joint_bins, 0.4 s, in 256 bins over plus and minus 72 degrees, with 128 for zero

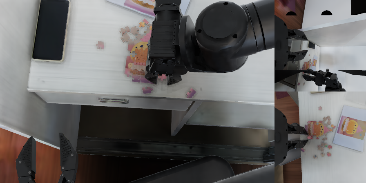R joints -77 -41 106 -116 -159 -17 -70, 350 -92 29, 0 0 -100, -39 -92 0, 24. L joints 67 32 -6 -141 7 -10 21, 266 175 142, 95 -15 -26, -17 -99 -2, 50. Camera 149 33 797, 24 -7 -97, -30 -95 0

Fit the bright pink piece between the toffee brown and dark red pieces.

131 119 128 124 133 132 141 59 128 128 128 128 128 128 128 118
